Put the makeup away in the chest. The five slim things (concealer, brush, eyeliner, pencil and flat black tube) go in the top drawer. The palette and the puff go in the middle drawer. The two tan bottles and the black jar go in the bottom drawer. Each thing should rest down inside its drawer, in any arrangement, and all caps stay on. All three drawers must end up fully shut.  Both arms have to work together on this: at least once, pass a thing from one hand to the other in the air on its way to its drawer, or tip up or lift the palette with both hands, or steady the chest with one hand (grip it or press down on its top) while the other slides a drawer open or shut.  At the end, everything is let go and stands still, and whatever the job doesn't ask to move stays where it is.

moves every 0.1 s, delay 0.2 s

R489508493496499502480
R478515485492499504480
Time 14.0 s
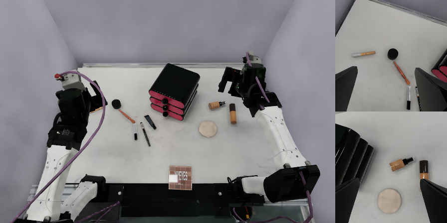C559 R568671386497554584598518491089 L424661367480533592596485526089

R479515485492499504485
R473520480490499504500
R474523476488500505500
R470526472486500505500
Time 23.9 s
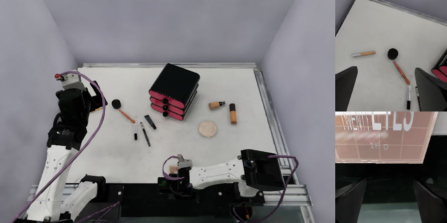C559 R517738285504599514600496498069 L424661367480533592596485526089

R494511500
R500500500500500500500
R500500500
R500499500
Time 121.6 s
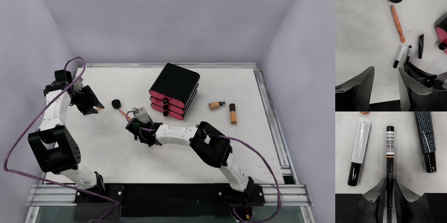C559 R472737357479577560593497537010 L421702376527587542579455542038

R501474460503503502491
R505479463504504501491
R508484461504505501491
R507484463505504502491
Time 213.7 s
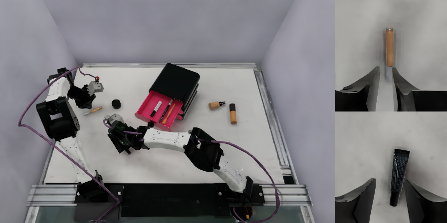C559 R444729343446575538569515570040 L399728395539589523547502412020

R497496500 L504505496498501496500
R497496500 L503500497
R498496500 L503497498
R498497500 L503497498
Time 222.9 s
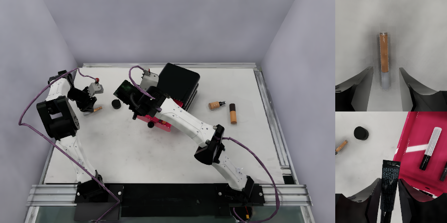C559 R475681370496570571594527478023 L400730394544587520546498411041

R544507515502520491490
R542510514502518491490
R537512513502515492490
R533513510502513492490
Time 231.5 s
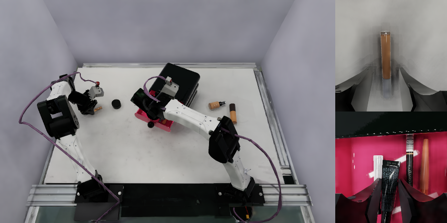C559 R492701378519567572587523456023 L399738394544587521546498411041

R501503499 L495522498
R501503499 L500500500500500500500
R501502500
R501503499
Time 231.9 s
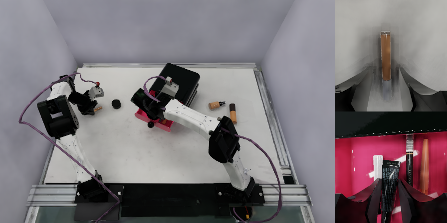C559 R492701378519567572587523456023 L399738394545587521546498411041

R501503499
R501502500500500500514 L499501500500500500460
R501503500500500500507 L499501500500500500460
R501502499500500500506 L499501500500500500473
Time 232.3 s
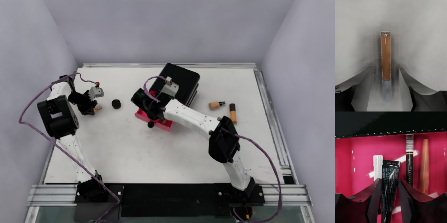C559 R492701378519567572587523456028 L399738394545587521546498411020

R501502499 L500501500500500500488
R500501500 L500501500500500500488
L500501500500500500488
hold
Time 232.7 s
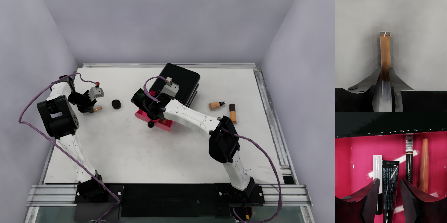C559 R492702378519567572587522456030 L399738394545587521546498411012

R499489499 L502486500
R499477497 L504471501499500501490
R512462501498499499500 L519455501497497502490
R525454505496498498500 L532440503495494504490
R539467507493497495500 L541439502495492506490
R548475508492495494500 L543444499495491507490
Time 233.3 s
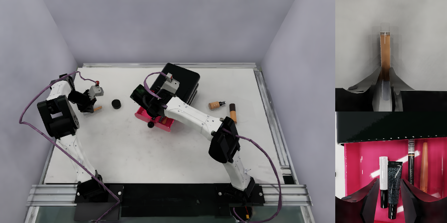C559 R493692379518567572586524456030 L402733394545587519548495412012

R548478505493494495500 L537454495494489507490
R532481500495493497500 L520468495495490506490
R529485499496492498500 L517471496496488506490
R530491501495492498500 L519468496498488507490
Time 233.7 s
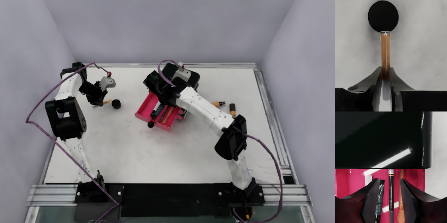C559 R509687383521571568587517454030 L418720394541590516550493414012

R536495503494491497500 L527462496499488508490
R527491506497493500500 L523464498501491507490
R527491507499493501500 L525464498502490506490
R526494506499491501500 L522465498502487506490
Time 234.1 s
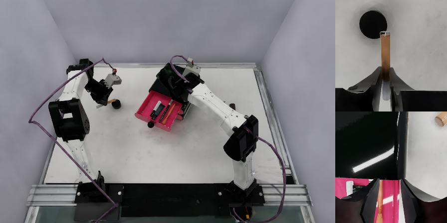C559 R522686385522575563590510457030 L428714391536592515556491418012

R531498506498490501500 L525463498503485507490
R523495508500492502500 L518466499503488506490
R524497509501492502500 L523464499505488505490
R522500509502490502500 L524463499506487505490
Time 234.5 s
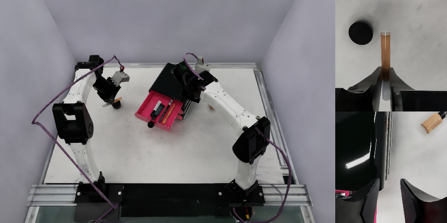C559 R532688385521577560591507460030 L436709390531594516563492423012

R528505508501489502500 L527461497507485505490
R521500509502491503500 L519466499507487504490
R521500511504491503500 L523465499508487503490
R519503511505490503500 L524465499509486502490
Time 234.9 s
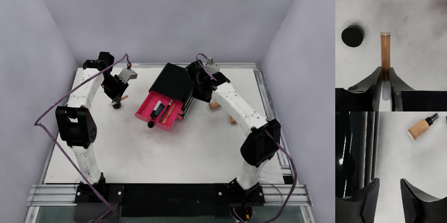C559 R543691386519579558593504464030 L445702387527594520569495427012

R524509509505488502500 L528463498510484502490
R519503511505491502500 L521467501510487502490
R519502513507490502500 L526468500511487500490
R518504514508489502500 L527470501511486499490
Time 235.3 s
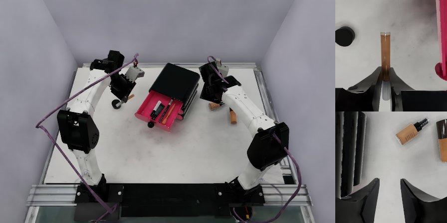C559 R554696387516580558595504469030 L456696383524594524575498433012

R523510511508488502500 L531469500511484498490
R519505512508490502500 L524473503511486499490
R518503514510490502500 L528477501510486498490
R517504514511489501500 L530480502511485497490
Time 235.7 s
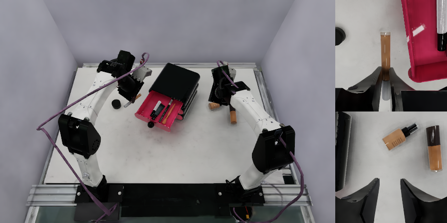C559 R563702387513580559596503474030 L466692379523593529580499440012

R522508512512488500500 L535481500511484496490
R518503513511491500500 L527483502510487496490
R520503514512490499500 L525495504509488496490
R520503514514489499500 L521508508508488497490
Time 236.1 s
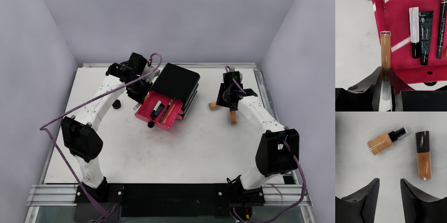C559 R571708387511579561598503479030 L476690376523592533584499445012

R525508511514489498500 L521517511508488497490
R530512509514490497500 L517509513509490498490
R526509511515490496500 L513498515510493497490
R520506512516489496500 L506490517510494498490
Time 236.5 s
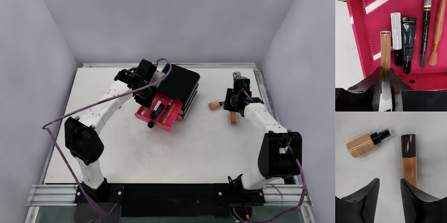C559 R581715386510576564599501483030 L481696374522592534587497451012

R511498514515490497500 L501490516509494499490
R505495516514491498500 L499491514507495500490
R500495517513493499500 L499491513507495500490
R498499514511494499500 L499491513507496500490
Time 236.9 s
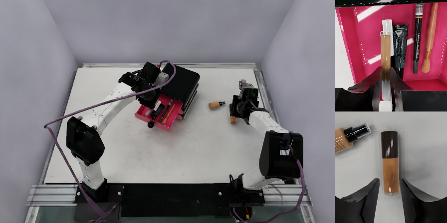C559 R588722385509572569599499489030 L483696374523590536588497452012

R498502511509495499500 L499491513507496500490
R498503511508496500500 L500491513507496500490
R499504511507496500500 L500491513507496500490
R499505510506497500500 L499491513507496500490
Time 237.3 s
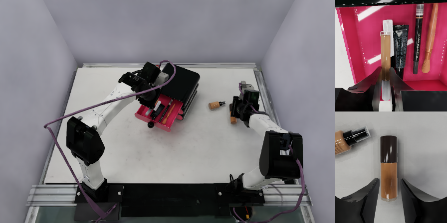C559 R588723386508569572600498491030 L483696374522590536588497452012

R499508508505497500500 L499491513507496500490
R498508507505496500500 L499491513507496500490
R498505508505497500500 L500491513507497500490
R497502508505497500500 L500491512507497500490
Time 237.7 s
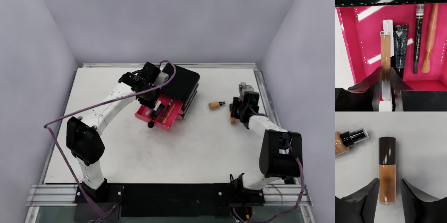C559 R589726386508568573600498491030 L483696374522590536588497453012

R497499509504497501500 L500492511506497499490
R497499508504497501500 L500492510506497499490
R496500507503497501500 L500492510506497499490
R496499507504497501500 L500492509506497499490
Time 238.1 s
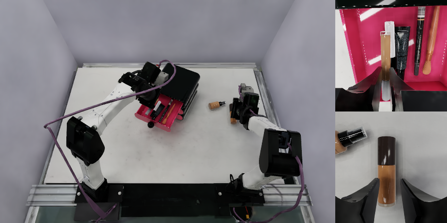C559 R589726386508567574600498491030 L483696375522590538588498453012

R496499507504497501500 L500493509505498500490
R496499507504497501500 L499493508505498500490
R496500507503497501500 L499493508505498500490
R496500507503497501500 L499493508505498500490
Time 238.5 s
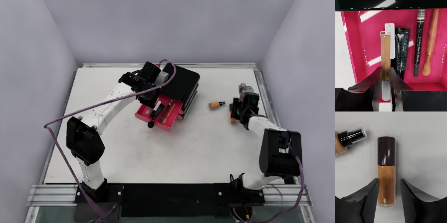C559 R589726386508567574600498491030 L484696376522590538589498454012

R497500506503497500500 L499493508505498500490
R497500505503497500500 L499493508505498500490
R497499505503498500500 L499493508505498500490
R497500504 L500493507504498500490
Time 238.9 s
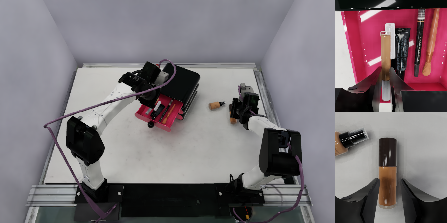C559 R589726387508566575600498492030 L483696376522589539589499454012

R498500504 L500494505503499499490
R498500504 L501494503
R497500504 L501494502
R497500504 L501495502
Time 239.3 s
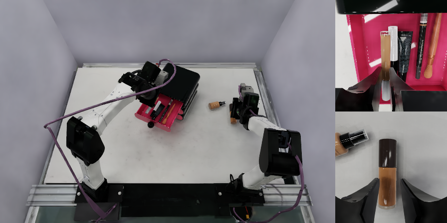C559 R589726387508566575600498492030 L483695377521589541589500455012

R497500504 L501495502
R497500504 L501495502
R497500504 L500495502
R498500503 L500495502
R498501502 L500495501
L501495501
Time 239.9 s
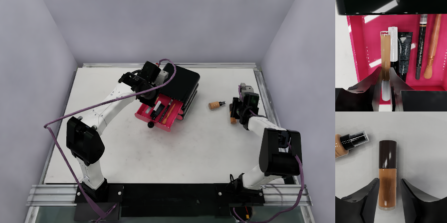C559 R589726388507565576600498492030 L483695377521589541589500455012

L500495501
L500495501
L500495501
L498496502
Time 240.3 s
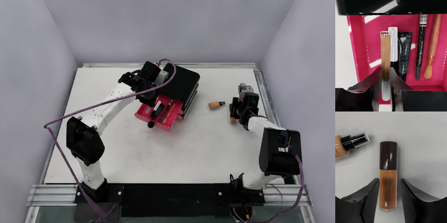C559 R588726388507565576600498493030 L483695377521589541589500455012

L495497503502499499490
L493498504
L491500504502500498490
L489504504
L491505503
L495506502
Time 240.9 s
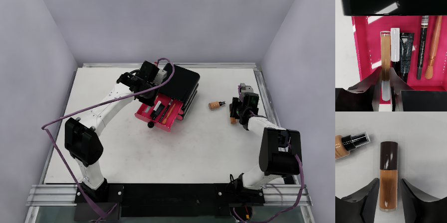C559 R588726388506565576600498493030 L481695378521588543590500457012

L498507502
L499508500
L499509500
L499509500
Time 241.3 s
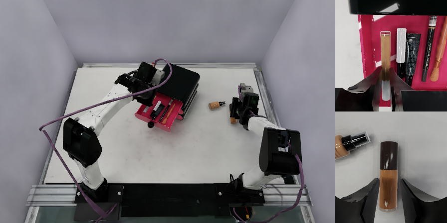C559 R588726388506565576600498493030 L480696379521587544590500457012

L499508501
L499508501
L500509501
L499508501
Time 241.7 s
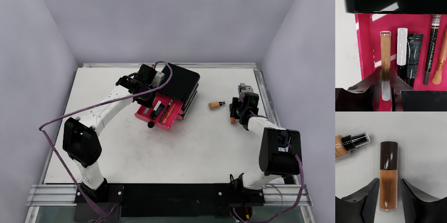C559 R588726388506565576600498493030 L480699379521588543590500457012

L499509500
L499508501
L499508500
L500508500
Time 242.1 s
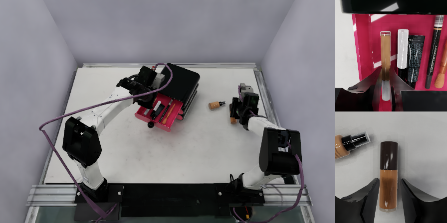C559 R588726388506565576600498493030 L480702379521588543590500457012

L500509500
L500510500
L500507500
L500507500500502500490
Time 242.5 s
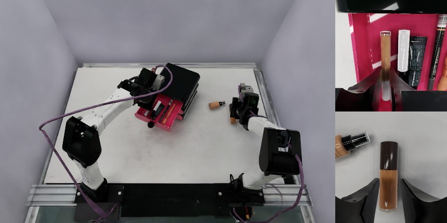C559 R588726388506565576600498493030 L480705379521588543590500457012

L501507500
L501510499499502501490
L500510498
L500509496498502501490
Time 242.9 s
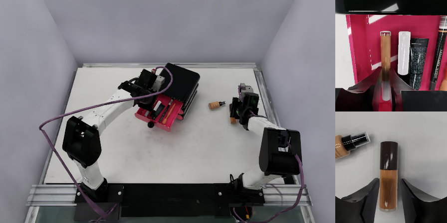C559 R588726388506565576600498493030 L481705379522587544590500457012

L500509496498502501490
L500500500500500500490
hold
hold
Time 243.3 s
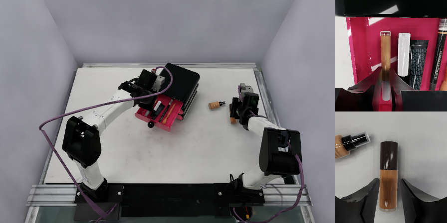C559 R588726388506565576600498493030 L481705379522587545590500457012

hold
R500499500500500500531 L500500500500500500514
R500500500500500500531 L500500500500500500509
R500500500500500500522 L500500500500500500508
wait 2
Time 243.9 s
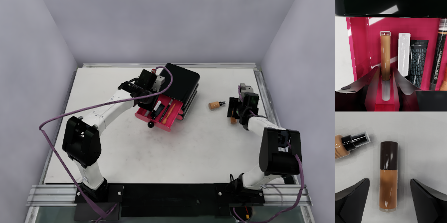C559 R588726388506565576600498493060 L481705379522587545590500457021

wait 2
L499486497
L499471494
L500460485502501499500
L503451477505502498500
L502453469506502498500
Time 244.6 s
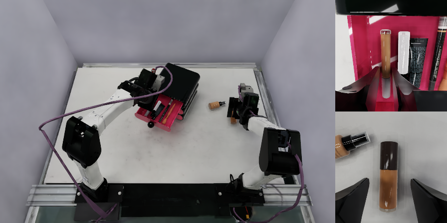C559 R588726388506565576600498493060 L480699379522586546590500457021

L504462462506502498500
L504474458506502498500
L502485455506501499500
L499498467
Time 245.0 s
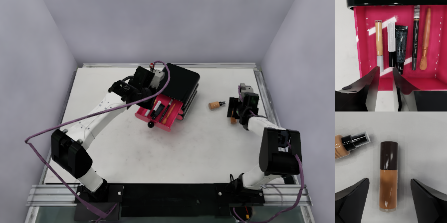C559 R588726388506565576600498493060 L483685370528579554589500454021

L500503470505499499500
L501508469507498498500
L500513467507497498500
L505514468509498495500
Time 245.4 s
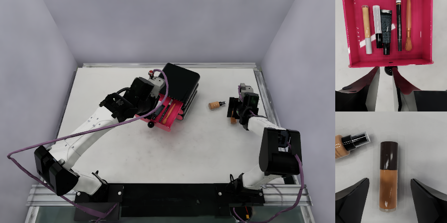C559 R588726388506565576600498493060 L482684358530576558588501453021

L508517475511496493500
L507521484509496495500
L509528488508495495500
L512530493509495494500
